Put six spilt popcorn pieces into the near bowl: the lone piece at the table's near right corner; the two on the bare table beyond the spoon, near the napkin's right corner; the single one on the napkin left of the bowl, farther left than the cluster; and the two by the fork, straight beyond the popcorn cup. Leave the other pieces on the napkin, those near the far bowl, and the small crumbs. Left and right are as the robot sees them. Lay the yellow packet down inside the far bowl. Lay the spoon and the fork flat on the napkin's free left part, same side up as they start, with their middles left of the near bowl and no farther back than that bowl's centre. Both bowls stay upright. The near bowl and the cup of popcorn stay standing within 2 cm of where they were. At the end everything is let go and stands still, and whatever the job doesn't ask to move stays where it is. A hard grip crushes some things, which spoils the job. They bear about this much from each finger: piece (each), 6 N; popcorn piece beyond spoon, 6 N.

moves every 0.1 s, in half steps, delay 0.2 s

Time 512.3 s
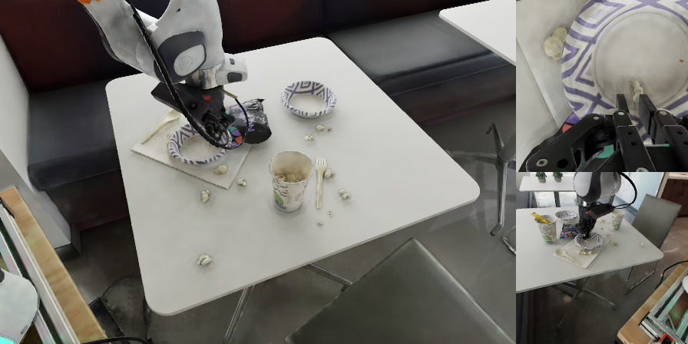C549 R475653409501600501421500561019e426503345

R486434292500508504506
R484450288500508502500
R484462292502510502500
R482478298504508500500
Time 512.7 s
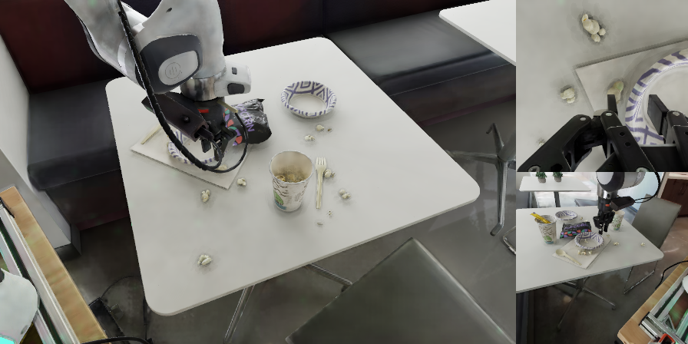C549 R477645384500600499425501566036e422493332

R484488304504508500500
R486500320504506500500
R488508336504504498500
R489516370
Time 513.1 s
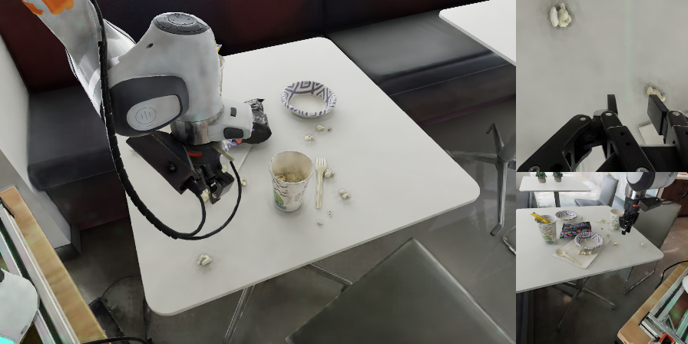C549 R478644354499600498430501572036e419487319

R489522396
R489520432
R492520456
R496516476
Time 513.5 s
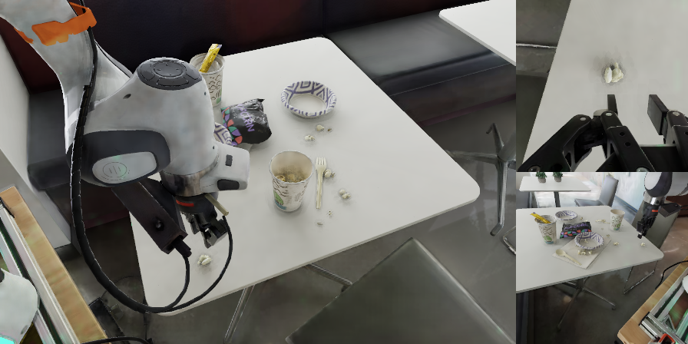C549 R477647334500600499432501573036e420486314

R498512488
R498506494
R498504496
hold
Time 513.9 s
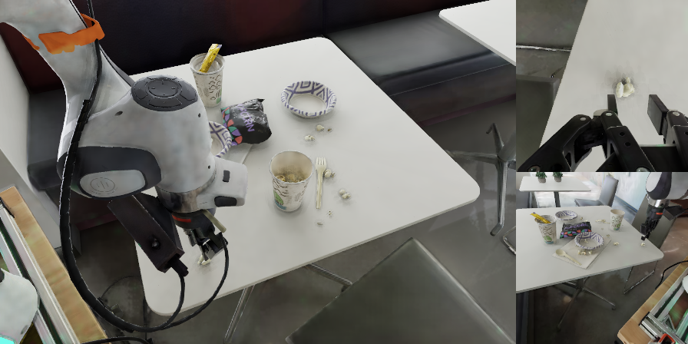C549 R477649330500600499432501573036e422487314

hold
R498502496
R498502496
R498500498
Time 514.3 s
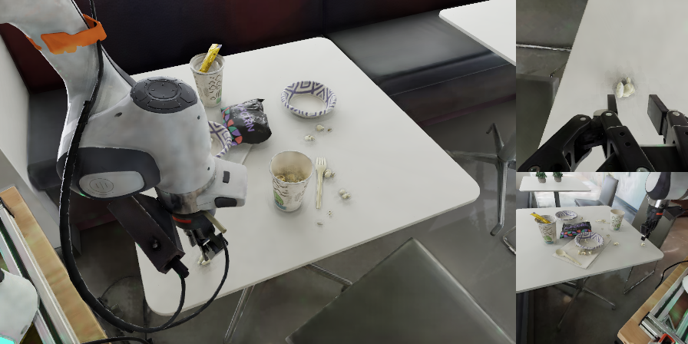C549 R477649330500600500431500573036e422487314

hold
hold
hold
R500514502
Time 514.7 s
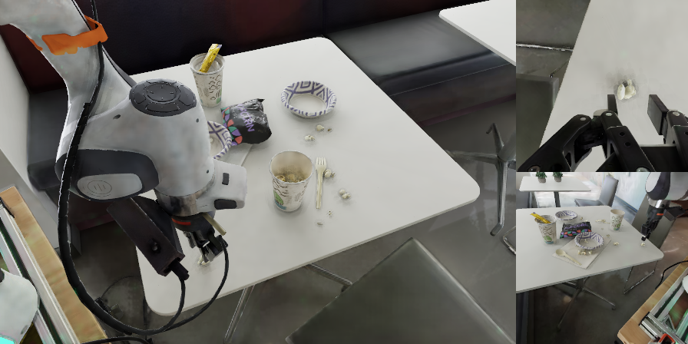C549 R477649330500600500431500572036e422487314

R500530502
R502546502
R502556500
R506550500
R510542502
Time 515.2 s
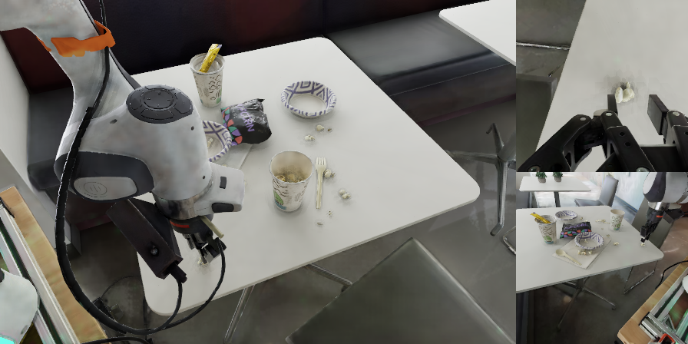C549 R476652330501600501431500572036e425489316

R514530504
R514522506
R514514506
R512510506
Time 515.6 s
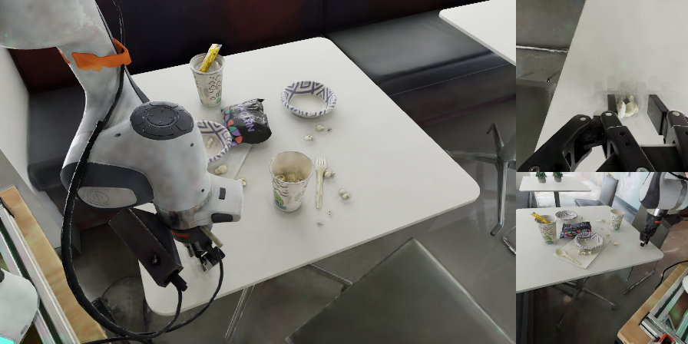C549 R475658329501600500431501572036e431492319

R512506506
R512504506
R510502506500502502486
R510502506500502502486
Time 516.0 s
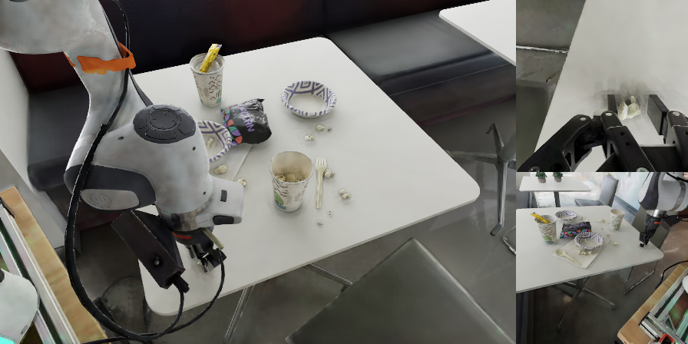C549 R476659330501600500431500572036e433493319

R508504504500502502489
R504504502
R496494500
R492482498
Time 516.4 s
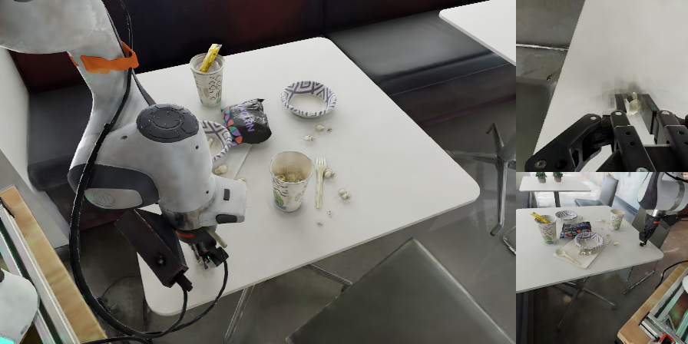C549 R477659330501600500431501572022e433493319

R492464498
R492450502
R492440506
R492438510
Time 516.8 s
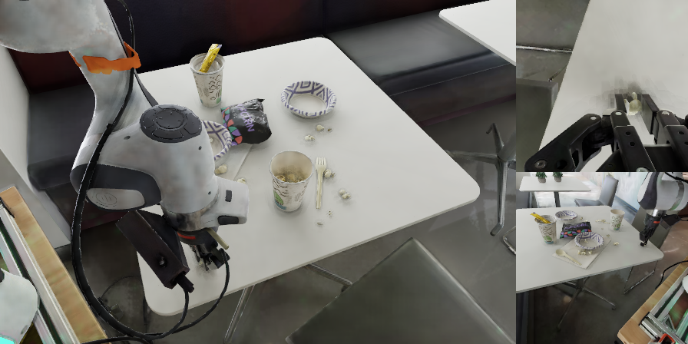C549 R478658329501600499431501573022e432493320

R486446510
R480458506
R476468504
R476476502
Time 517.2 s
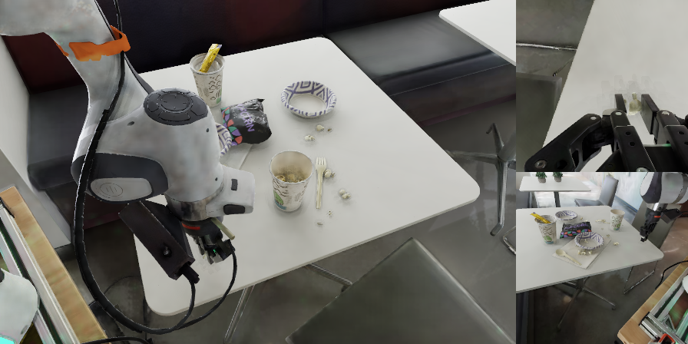C549 R480653330501600499431501572022e427490318

R476480502
R478482502
R478482502
R478482502
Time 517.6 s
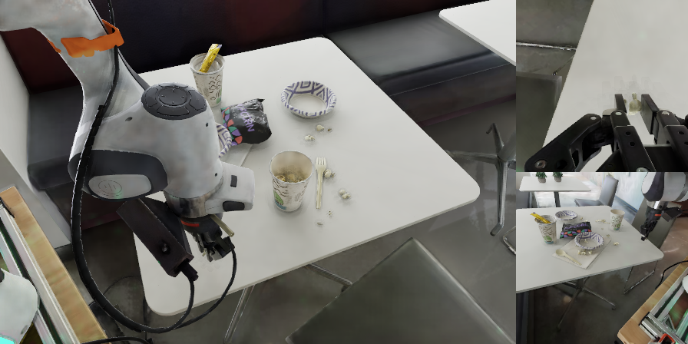C549 R480651330501600499431501572022e425489317

R480484502
R486486502
R492492502
hold
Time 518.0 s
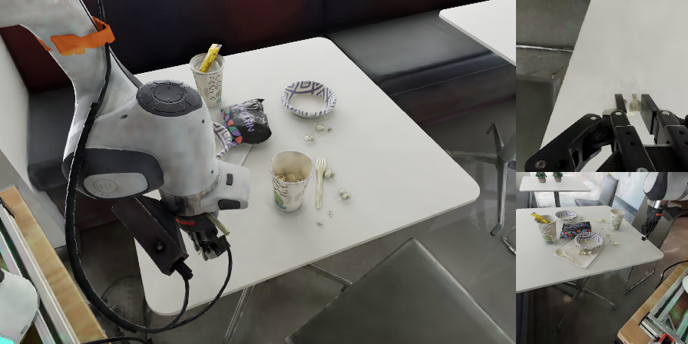C549 R478650330500600500431500573022e423488315

hold
R504504498
R504504498
R504504498
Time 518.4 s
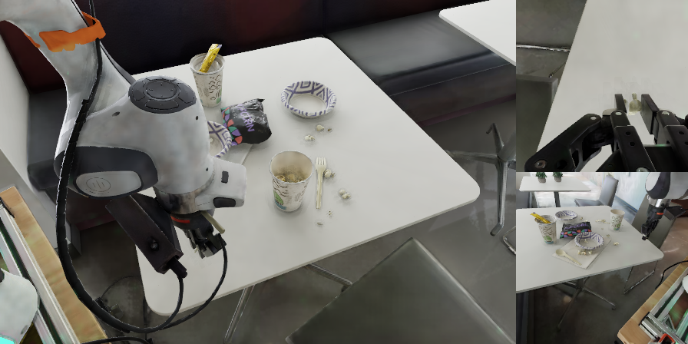C549 R476649330500600500431500573022e421487314

R504504498
R504504500
R504504500
R504504500
R504504500
R502498510
R500492522
R491476554500506500500
R483462584500512500500
R473450626502524500500
R464442656504534498500
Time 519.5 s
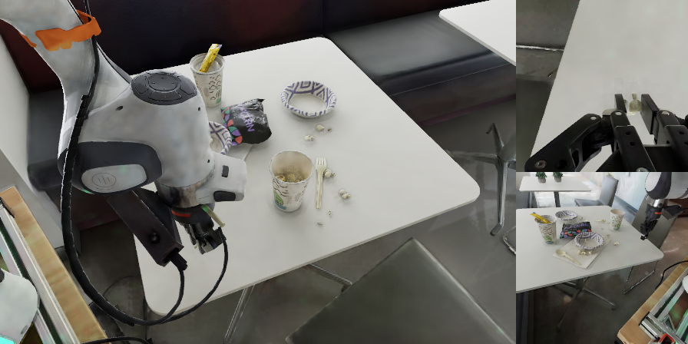C549 R476648334500600499432501574022e420487314

R460448676504546498500
R456456686504552500500
R454474688502556500500
R456490686500558502500
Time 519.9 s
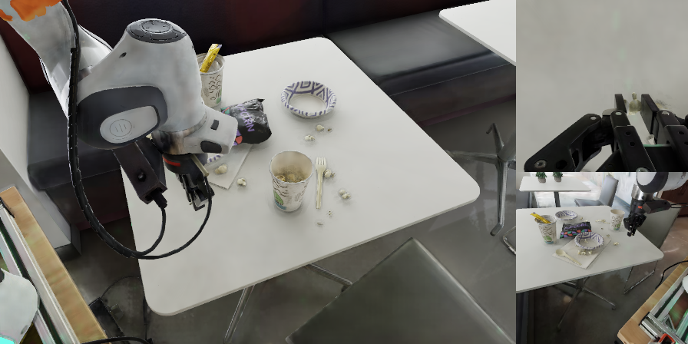C549 R471642356501600500446500584022e415485316

R460520678500554502500
R464544672498550502500
R472572646498542504500
R477588626498534504500
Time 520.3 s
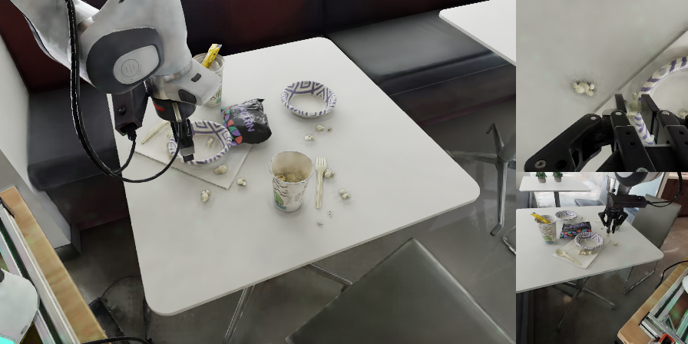C549 R465638383502600501471499596022e413487323

R485592590498524504500
R491586564500516504500
R498570544502510502500
R500554532504506500500
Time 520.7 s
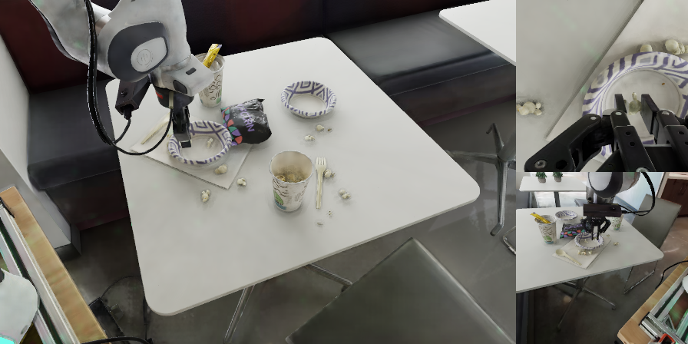C549 R461647399501600499486501599022e416494337

R498538526506504500500
R494528522506504500500
R492520520506502502500
R492516518506502502500
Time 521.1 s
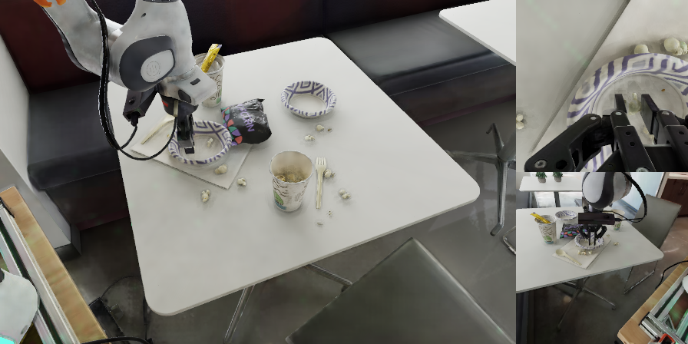C549 R461654401501600498488503599022e419499344

R492514518506502502500
R492514518506502500500
R494512516506502500500
R494512516506502500500
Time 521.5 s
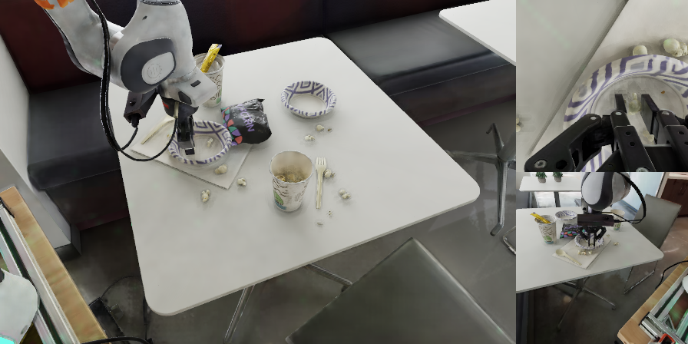C549 R461656401501600497489503599022e419500345

R492510516506502502508
R492510516506502502508
R494508514506502502505
R498506508
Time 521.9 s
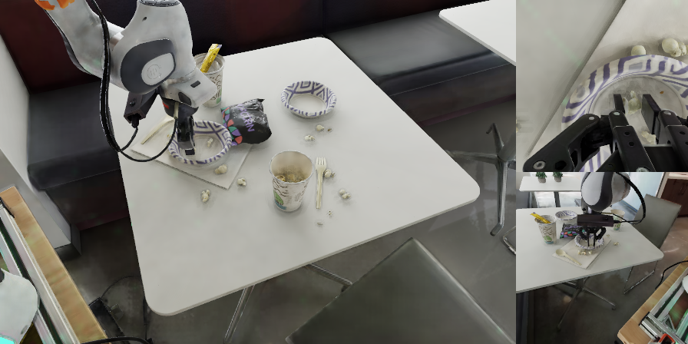C549 R461656402501600498489502599027e419500346

R502504502
R504500498
R504498498
hold
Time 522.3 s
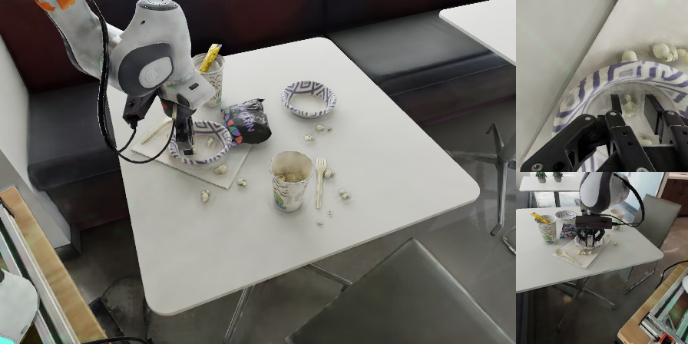C549 R460657403500600500491500600029e420501346

hold
hold
hold
hold
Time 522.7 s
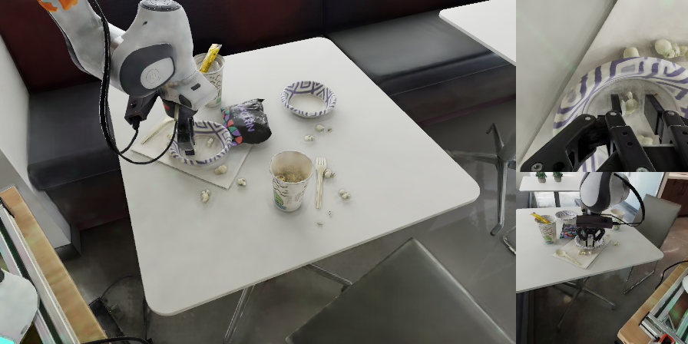C549 R461657403500600501490499599029e420500346

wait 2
R498484498
R500470496
R506434480
R510402462
R525394408496500500515
R538400358496498500515
R542438324494498500512
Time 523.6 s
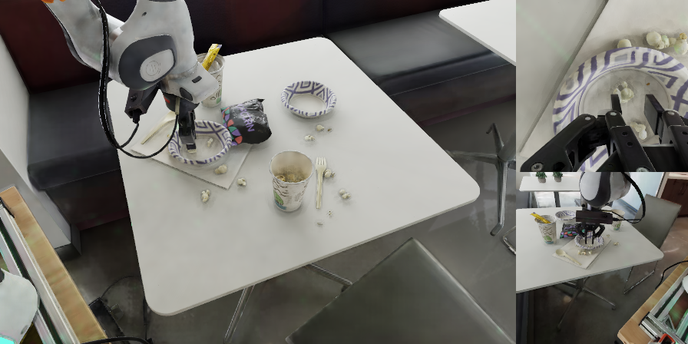C549 R463651404501600502490498600031e419498342

R542476312
R528510338
R521532372
R511534418
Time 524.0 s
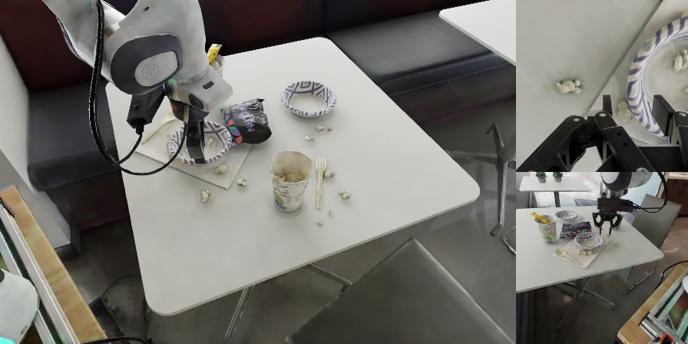C549 R471644383500600501491499600045e418491330

R505532452
R500522476
R498514490
R498508494
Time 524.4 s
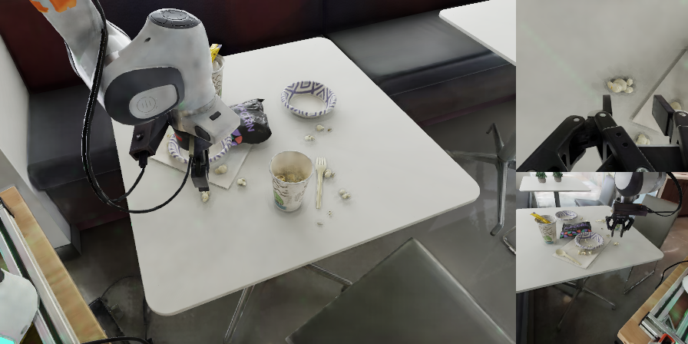C549 R474648370500600500490500599045e420490327

R498504496
R498504496
R496504496
R496504496
R496504498
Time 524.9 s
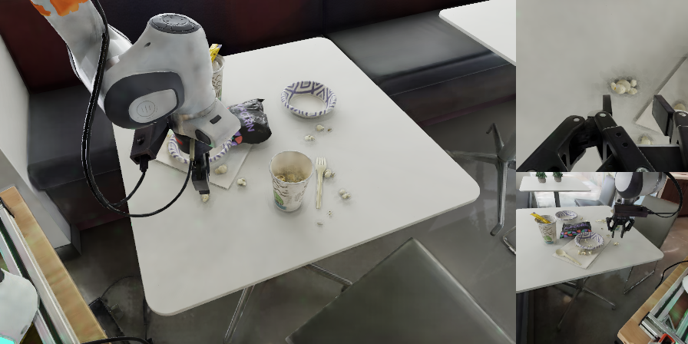C549 R474649369500600500490500599045e421491328

hold
hold
hold
hold
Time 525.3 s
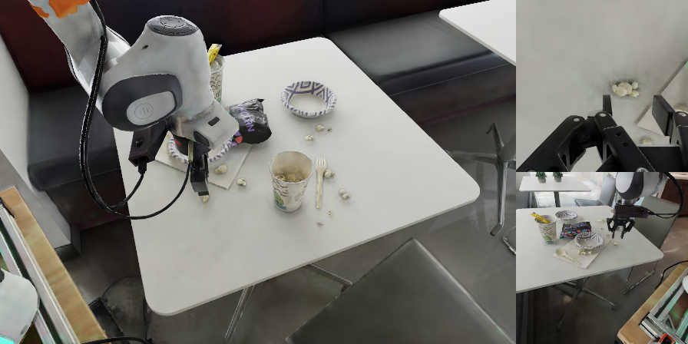C549 R474649369501600500490500599045e421491328

R500516500
R500532498
R500544498
R502554496
R504546498
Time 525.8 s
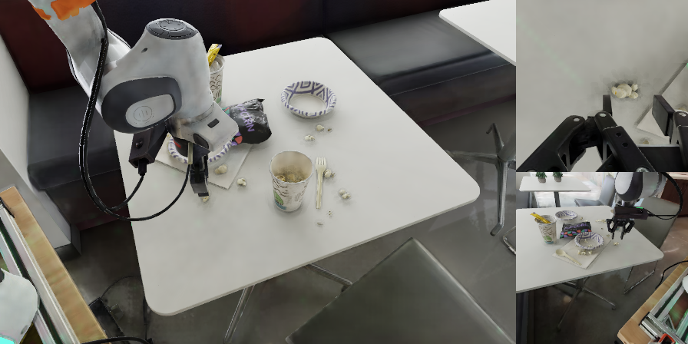C549 R473651369501600500490500599045e422492330

R506538502
R510526506
R512516510
R512510510
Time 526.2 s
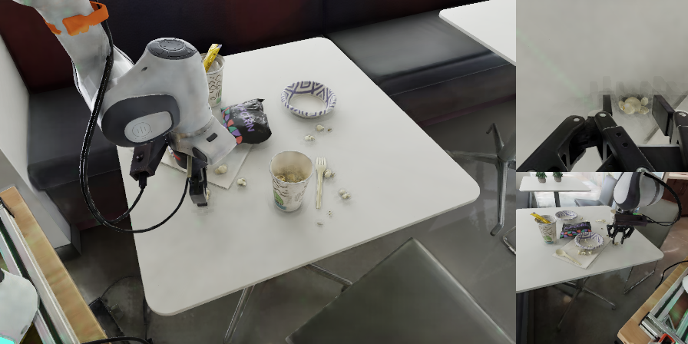C549 R472657367501600500490500599045e426495334

R510506508
R510504508
R508502508
R508500508502500502486
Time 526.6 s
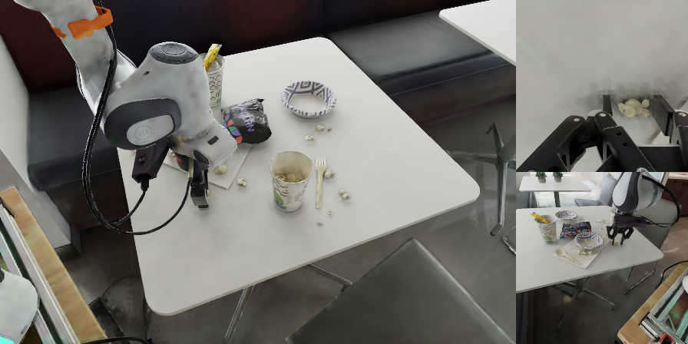C549 R473659367501600500490500599045e427496335

R508500508502500502486
R508502506500500502489
R506502502
R498492498
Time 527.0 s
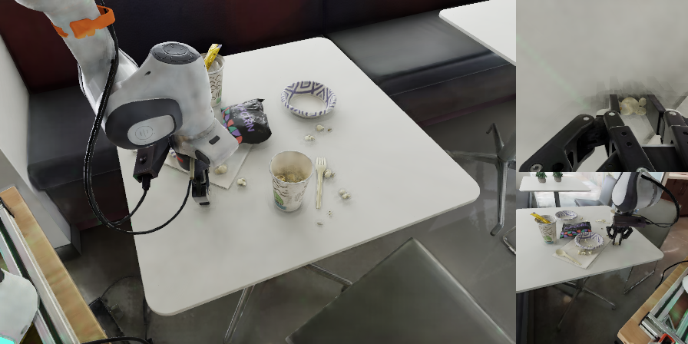C549 R473659368501600501490499599031e427496335

R492482494
R492464494
R492448494
R494440496
R492436498
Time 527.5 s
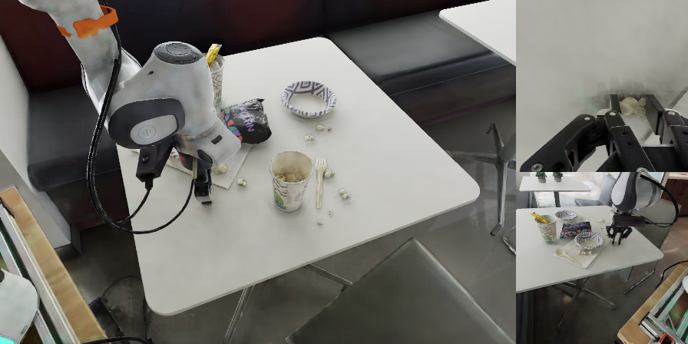C549 R474659369501600501490499599030e427496334

R490446496
R488456494
R484468490
R482474488
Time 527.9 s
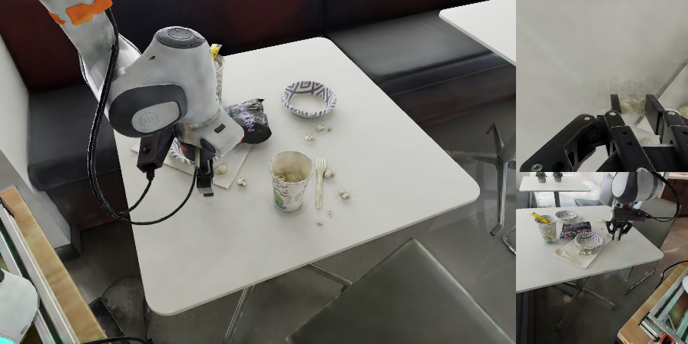C549 R476653370501600501489499599030e424494331

R482478488
R482480488
R482480488
R482480488
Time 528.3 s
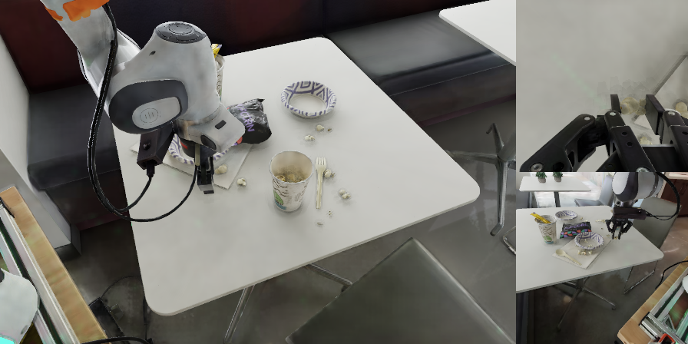C549 R476652370501600501489499599030e423493330

R484482490
R488486492
R492492494
R498498496
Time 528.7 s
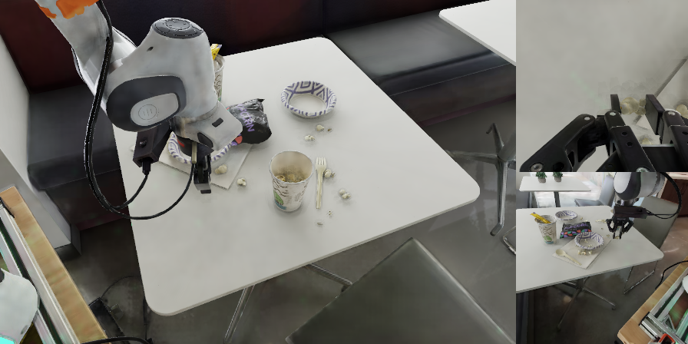C549 R474650369500600500490500599030e422492329

hold
R502504500
R504504502
R504504502
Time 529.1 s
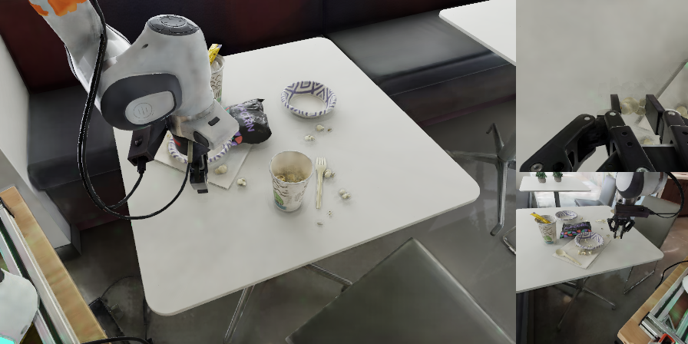C549 R473649368500600500490500599030e420490327

R504504502
R504504502
R504504502
R504504502
R504504502
R502494510
R500484516
R494466546500504500500
R485448572500510500500
R475454610502518500500
R467466638502526500500
R469502630502526500500
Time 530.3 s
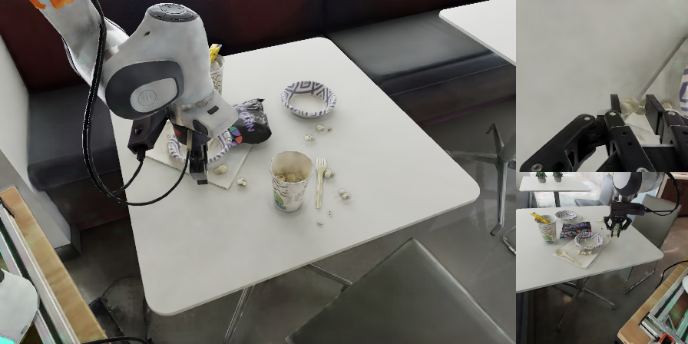C549 R473646374500600500492500600030e419490328

R473536614500522500500
R483564578498516502500
R491576552498512502500
R500568534500508502500
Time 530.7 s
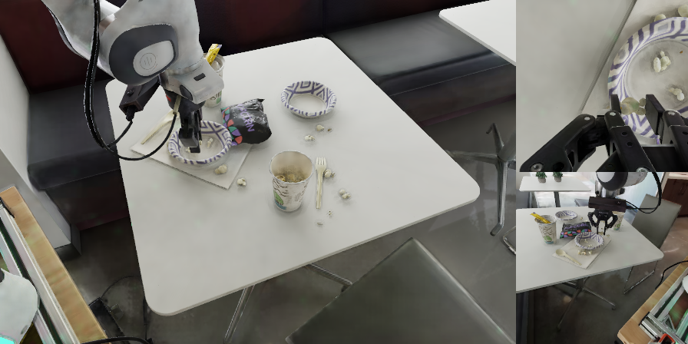C549 R468643392501600501503499600030e416491333

R504556528
R504538524
R504528522
R502518520506504500500
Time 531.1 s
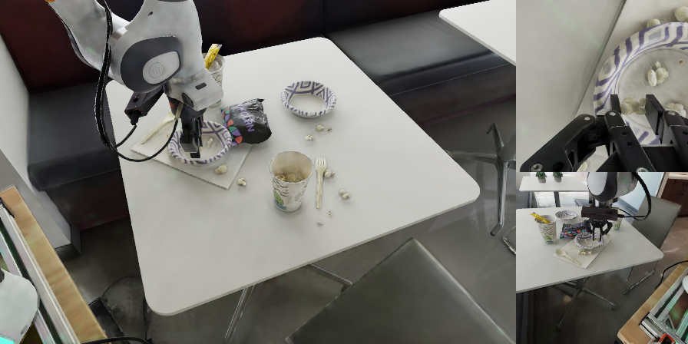C549 R467651395500600498505502600030e419496341

R502514518506504500500
R500512518506502500500
R500512516506502500500
R500512516506502500500
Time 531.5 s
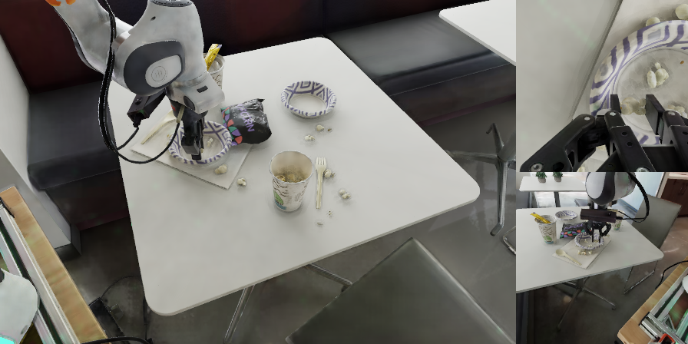C549 R467653396500600498506502600030e420498342

R500512516506502500500
R500510516506502500508
R500510516506502500508
R500510512504502500505
R502508506
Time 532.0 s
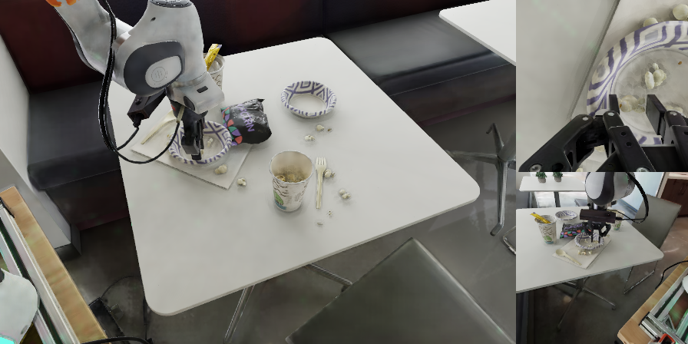C549 R467654397500600499506501600036e420498343

R504504502
hold
hold
hold
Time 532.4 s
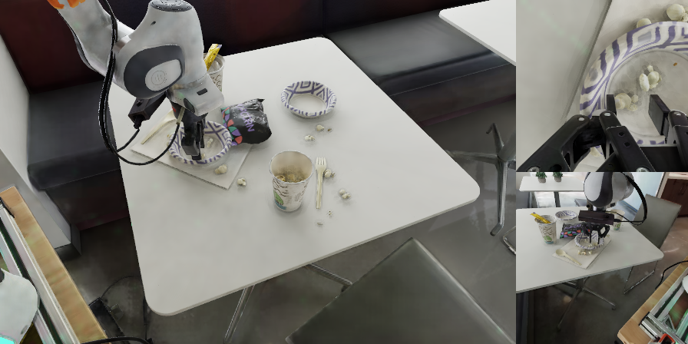C549 R467655398500600500508500600038e421499344

hold
R496498498
R498498498
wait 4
R498484498
R500472498
R514440486500514500500
R526412474500526500500
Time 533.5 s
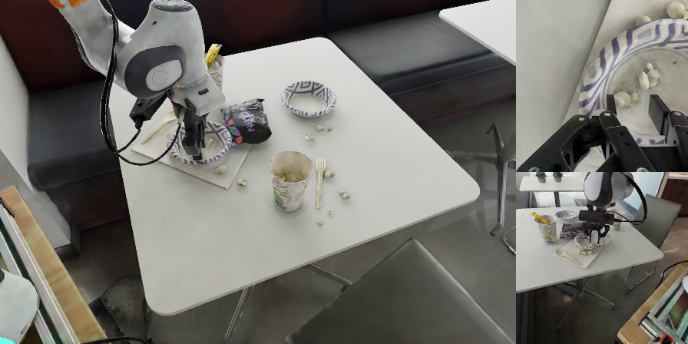C549 R467655398500600500507500600038e421499343

R559404443498556502500
R583406417498578502500
R591444403498584502500
R591480401498580504500
